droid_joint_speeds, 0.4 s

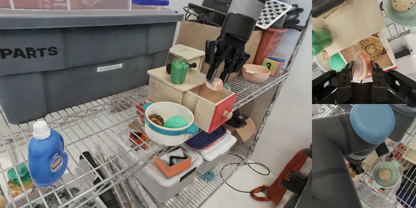R joints -208 -59 94 -115 -75 -4, 624 -102 143, -2 30 -95, -42 -87 -27, 30. Camera 360 371 346, 62 -60 -51, -65 -75 9

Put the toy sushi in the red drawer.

[0.02, 0.07, 0.06, -0.14, 0.00, 0.02, 1.00]
